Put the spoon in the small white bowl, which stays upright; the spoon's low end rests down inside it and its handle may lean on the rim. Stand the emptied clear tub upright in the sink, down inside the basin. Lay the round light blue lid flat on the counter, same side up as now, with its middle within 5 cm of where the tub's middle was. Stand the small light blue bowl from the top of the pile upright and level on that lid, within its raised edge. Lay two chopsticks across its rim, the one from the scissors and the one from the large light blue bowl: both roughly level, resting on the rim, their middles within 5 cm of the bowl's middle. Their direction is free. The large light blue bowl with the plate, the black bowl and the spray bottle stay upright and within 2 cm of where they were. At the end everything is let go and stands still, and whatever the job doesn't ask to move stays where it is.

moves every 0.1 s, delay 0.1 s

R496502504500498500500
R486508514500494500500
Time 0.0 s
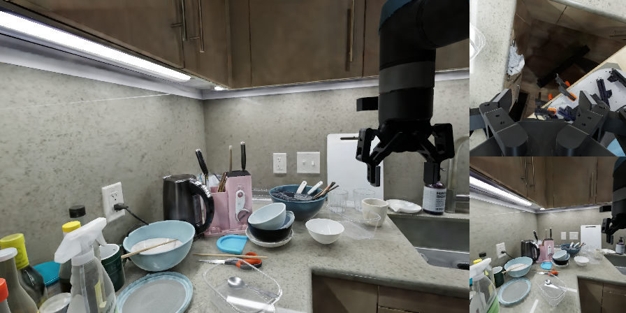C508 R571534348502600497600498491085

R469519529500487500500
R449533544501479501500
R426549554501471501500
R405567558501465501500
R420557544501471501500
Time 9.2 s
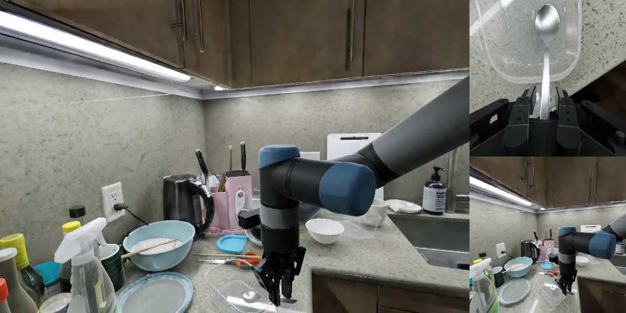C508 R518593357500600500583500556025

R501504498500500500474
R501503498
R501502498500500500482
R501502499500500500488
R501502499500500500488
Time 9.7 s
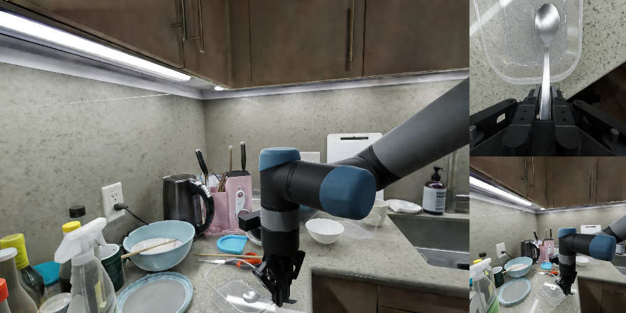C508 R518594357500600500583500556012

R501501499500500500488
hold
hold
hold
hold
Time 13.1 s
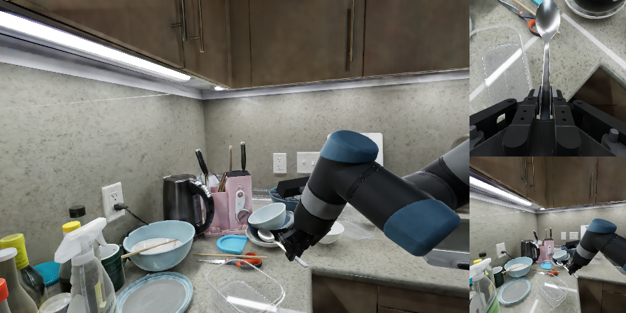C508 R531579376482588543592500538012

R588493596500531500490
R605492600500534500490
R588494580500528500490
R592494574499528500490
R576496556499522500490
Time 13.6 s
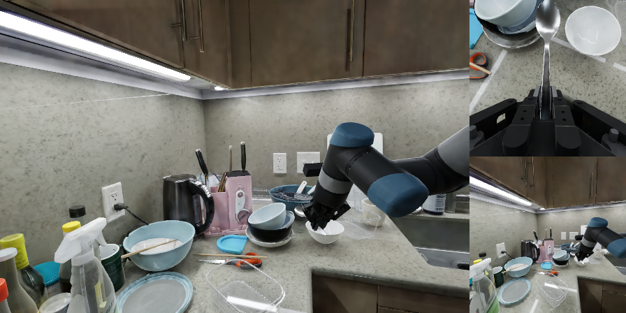C508 R557577404496588547600500508012

R556498538499516500490
R536499524499510500490
R520500513500506499490
R510501506
R505501503
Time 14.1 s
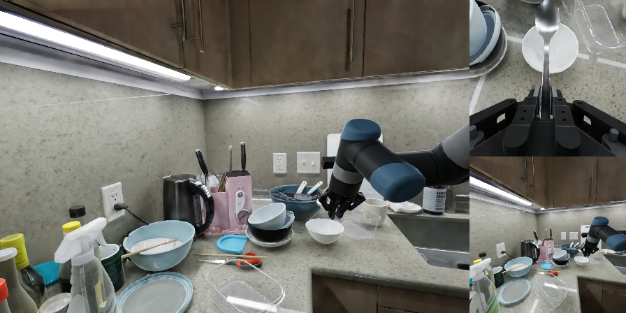C508 R572576414503588547600501493012

R503502502
R502501501
hold
hold
hold
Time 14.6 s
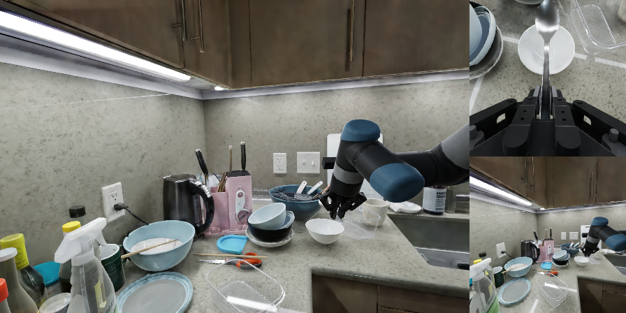C508 R573576415505588547600500491012

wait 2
R499505501493499501490
R499510502486499502490
R499515504479499502490
R500518504475499502490
R500519505472500502490
R500519504471500502490
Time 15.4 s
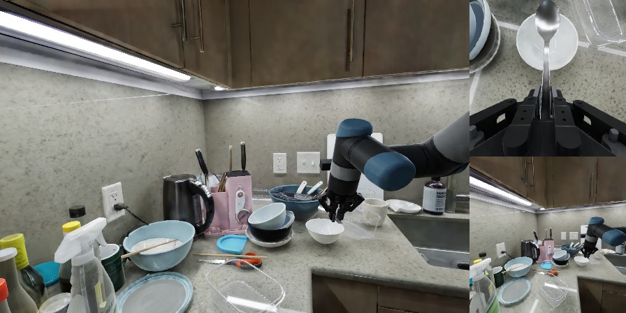C508 R573579416503594534600500492012

R500519504471500502490
R501519504470500503490
R501521504477500502490
R501522504484500502490
R500519503491500501490
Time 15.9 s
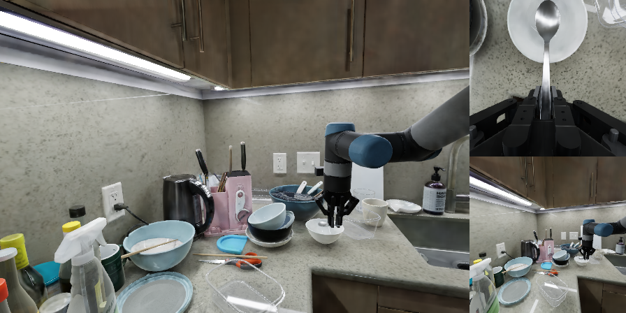C508 R573585418501600506600500492012

R500519502495500501490
R500518501
R500515500
R500512500
R500509499500500500516
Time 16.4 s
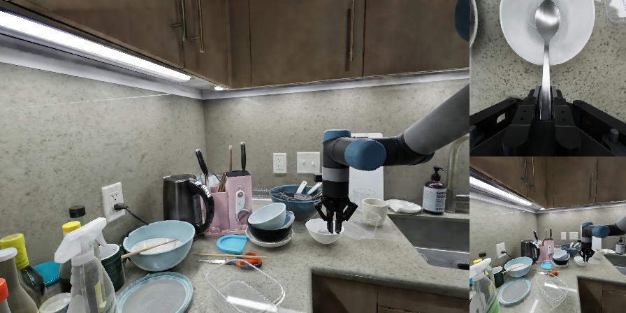C508 R574590419500600500600500491012

R500506499500500500516
R500504498500500500516
R500503498500500500516
R500502498499500500515
R500502498
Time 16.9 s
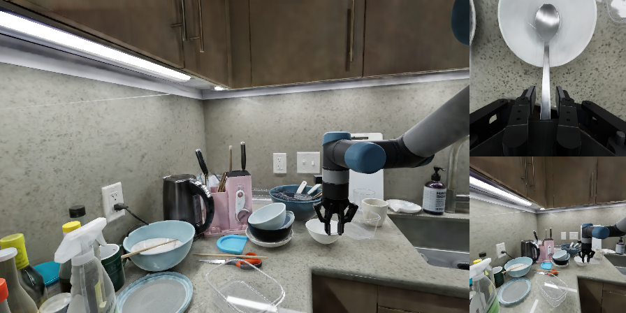C508 R574591419500600500600500491027

hold
hold
hold
hold
hold
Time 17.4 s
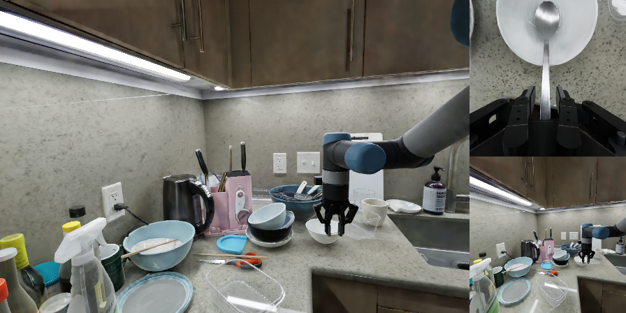C508 R574592419500600499600500491028

hold
R500493501
R500487501
R500481501
R500476501
R500479501
R500477502
R500476502
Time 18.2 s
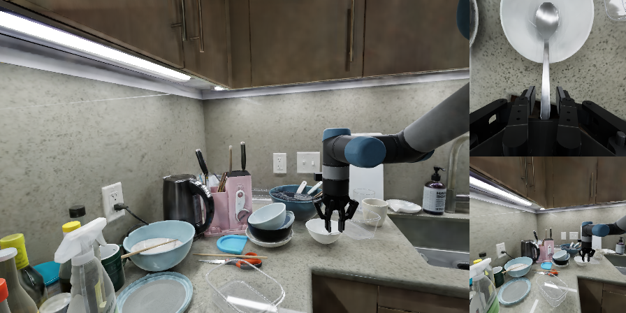C508 R574588418500600499600500491028

R500474502
R500473501
R500477501
R500483501
R500488501
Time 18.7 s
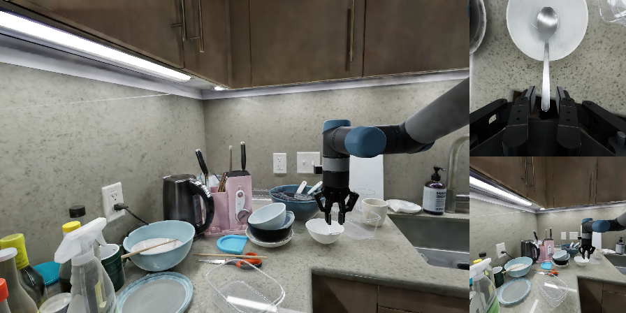C508 R574582418500600499600500491028

R500492501
R500494501
R500495501
R500497501
hold
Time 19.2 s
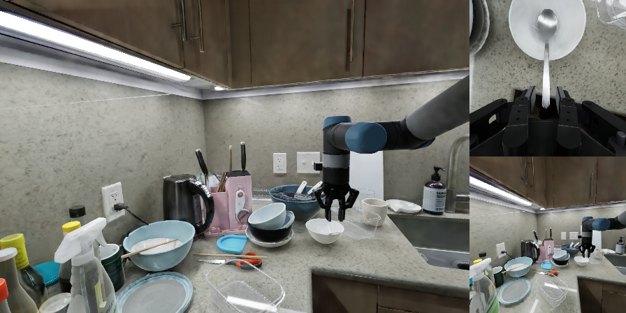C508 R574579418500600499600500491028

hold
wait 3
R485503496500495501500
R447507484500482502500
R397513463499465505500
R404513465499467505500
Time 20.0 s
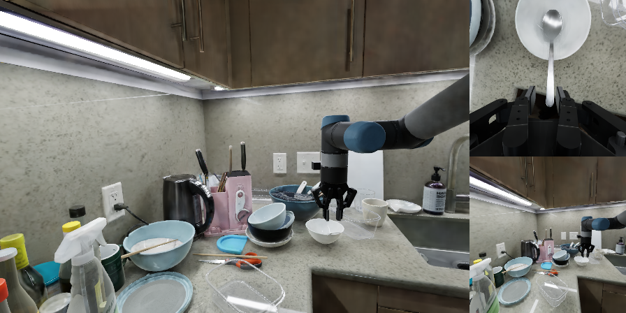C508 R569579418499600500600501496028

R370517442498455507500
R400514452498465505500
R379516432497456506500
R409513445498466505500
R401514432497462505500
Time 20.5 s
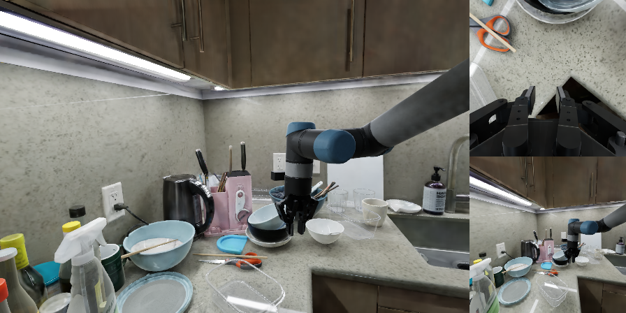C508 R539583406494600497595506532028

R416513437498467505500
R438510451498476503500
R459507467499484502500
R477505481499491501500
R489504490499496501500
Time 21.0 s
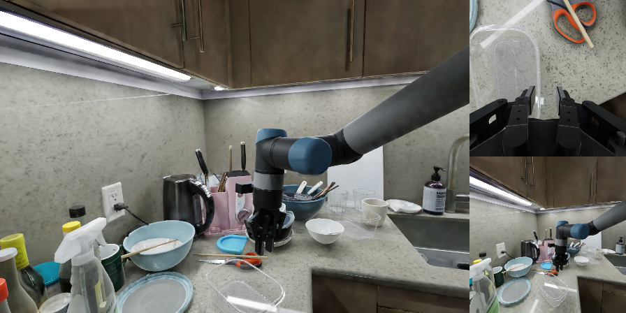C508 R514586388491599493578512561028

R494503495
R497503497
R499502498
R500502499
hold
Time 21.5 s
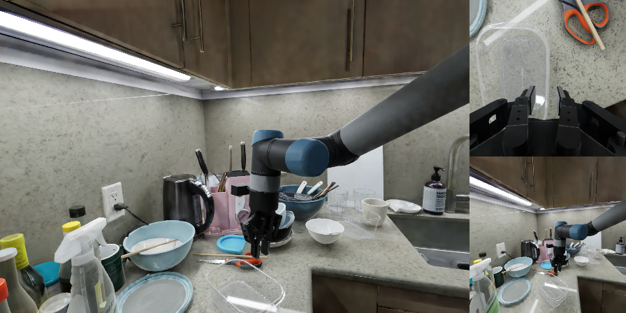C508 R511586386490599492576513563028

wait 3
R501506499
R500512499
R500518498
R500521498
R500518498
R500519497
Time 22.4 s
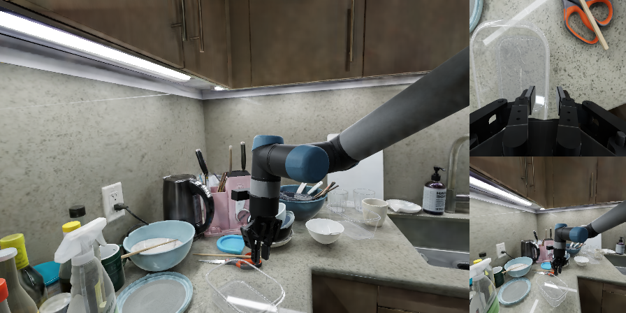C508 R511590386490599492576513563028

R499520497
R499522496
R499523496500501499500
R499519497
R499519497
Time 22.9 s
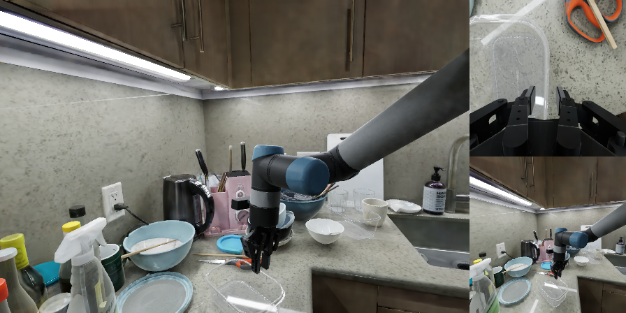C508 R511596385490599492576513563028

R499518498
R499515498
R499512499
R499508499500500500472
R500505499501500500472
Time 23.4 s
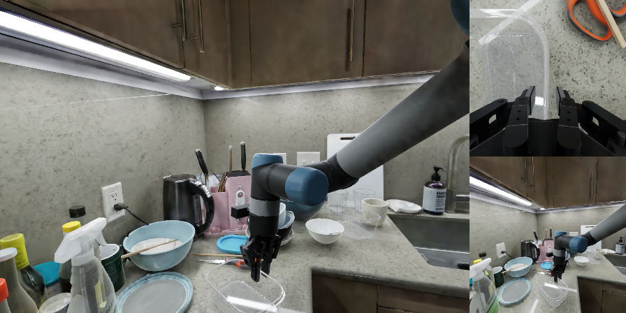C508 R511601385491599492577512563028

R500503499501500500472
hold
R500501500500500500479
R500500500500500500493
R500500500500500500494
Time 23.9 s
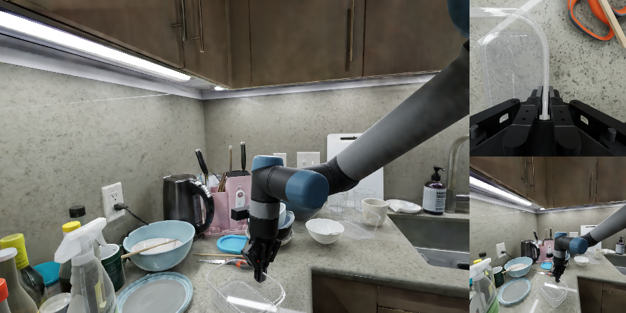C508 R511602384491599492577512563006

R500500500500500500494
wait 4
R500495500
R500490500
R502484498
R504479497
R505476496
R506474496
R507473495
R507475495
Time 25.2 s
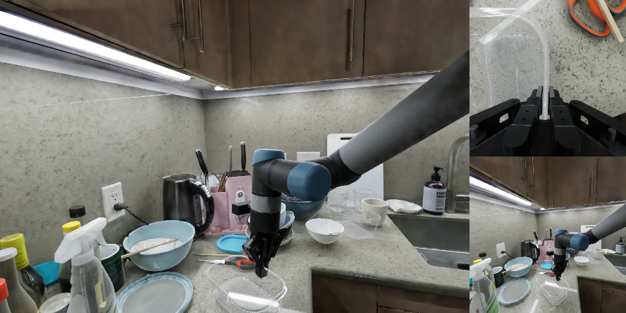C508 R512597383491599492577512563006

R507475495
R507475494
R508474494
R508474494
R508474494
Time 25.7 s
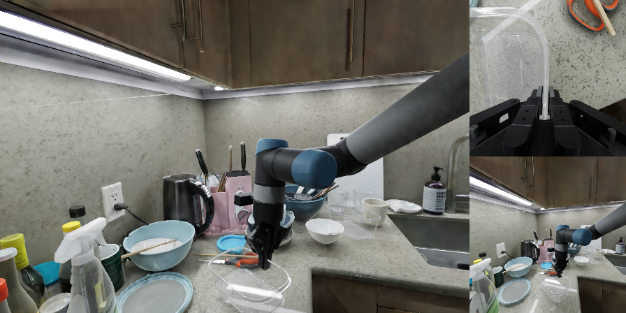C508 R514591381491599492577512563006

R508475494
R508475494
R508475494
R508475494
R509474494
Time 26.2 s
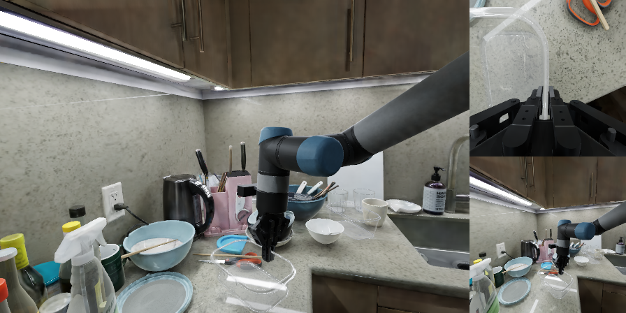C508 R516584379491599492577512563006

R509474494
R508475495
R506480496
R504485498
R503490500
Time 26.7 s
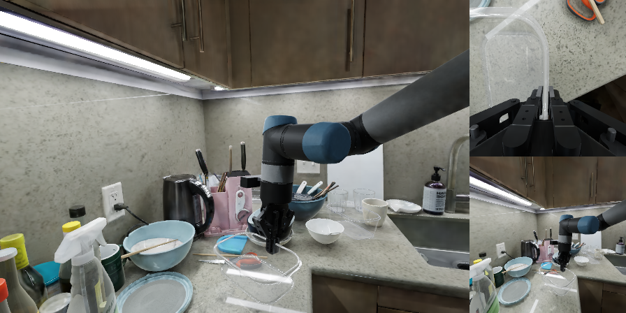C508 R518578377491599492577512563006

R501492501
R501494502
R500495502
R500496501
R500498501
